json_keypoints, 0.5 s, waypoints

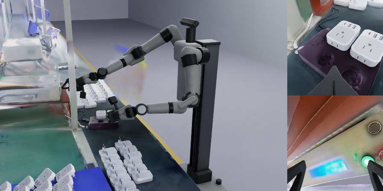R 739 -237 181, 82 -34 -45, 54 71 45, 89. L 544 76 84, 33 -85 -41, -93 -37 0, 0. Camera 921 1695 819, -32 -88 -34, -94 35 0
{"right": {"points": [640.5, -196.3, 235.6, 710.0, -275.9, 156.7, 769.0, -198.3, 205.8]}, "left": {"points": [503.4, 178.1, 133.2, 534.3, 72.5, 84.1, 552.9, 79.9, 84.2]}}

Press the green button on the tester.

{"right": {"points": [643.6, -197.0, 235.6, 712.8, -276.8, 156.5, 772.1, -198.9, 205.7]}, "left": {"points": [503.4, 178.2, 133.3, 534.4, 72.8, 84.2, 553.0, 80.1, 84.2]}}
